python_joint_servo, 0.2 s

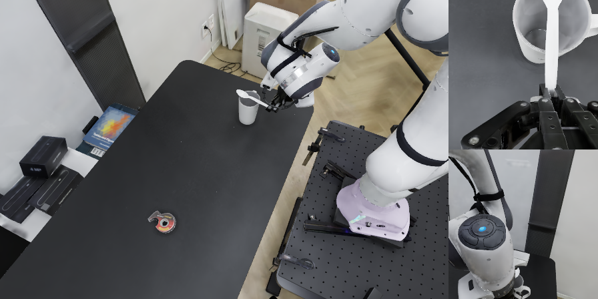R joints -42 11 17 -148 90 174 68, 395 -239 122, 39 -2 -92, -5 -100 0, 9. Camera 281 455 944, 21 -47 -86, -91 -41 0
arm.servo_j([-0.738, 0.196, 0.298, -2.577, 1.563, 3.036, 1.188])
arm.gripper.move(0.009)

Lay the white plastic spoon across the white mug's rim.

arm.servo_j([-0.741, 0.206, 0.299, -2.570, 1.578, 3.044, 1.179])
arm.gripper.move(0.000)
